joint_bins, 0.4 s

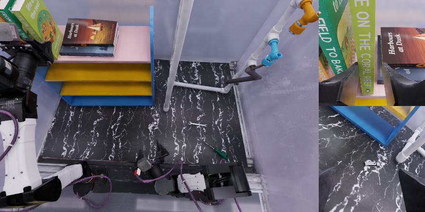R joints 98 91 21 70 71 -27, 126 -2 138, 89 46 0, 41 -80 44, 96. L joints 13 71 91 -14 10 -2, 386 363 494, 99 5 11, 5 -100 1, 36. Camera -28 -41 903, 44 0 -90, 4 -100 2

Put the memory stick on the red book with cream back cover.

128 128 128 128 128 128 248 136 104 122 112 138 126 116
